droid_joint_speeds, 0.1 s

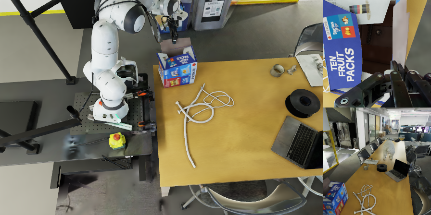R joints 44 18 8 -113 -17 120 49, 381 421 284, 6 -25 -97, -22 94 -25, 7. Camera 259 -599 1319, 2 45 -89, 100 -4 -1

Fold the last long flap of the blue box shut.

[-0.21, -0.22, 0.04, -0.34, 0.30, 0.43, -0.29, 1.00]
